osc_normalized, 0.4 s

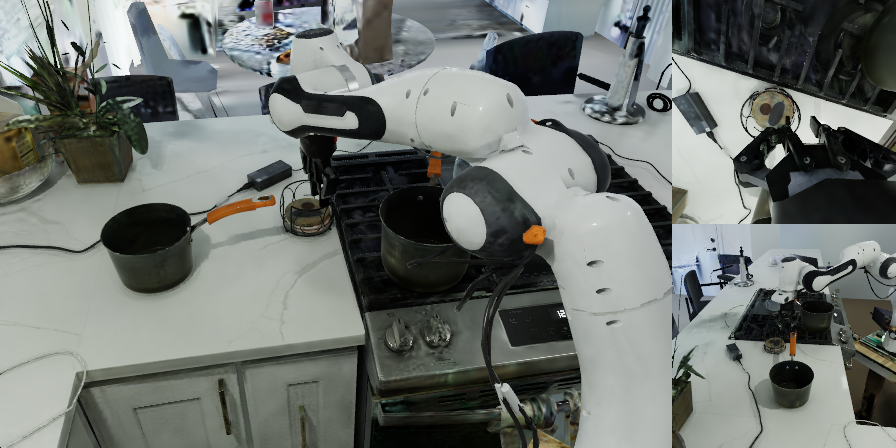R 697 -238 111, 1 -3 -100, -90 43 -2, 39. Camera 79 488 762, 49 -62 -61, -78 -62 0

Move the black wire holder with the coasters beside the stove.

[0.000, -0.001, 0.003, 0.008, 0.002, -0.004, 0.09]
